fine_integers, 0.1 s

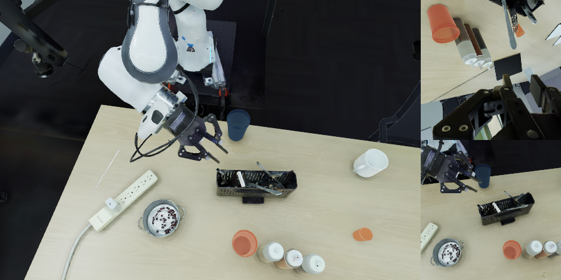R 549 157 301, 33 78 -53, -71 58 40, 28. Camera 817 164 893, -46 -5 -89, -11 99 0
54869,15745,30055,-7602,21654,9326,2830

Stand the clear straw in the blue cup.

59159,11870,30305,-6445,22226,10531,2884
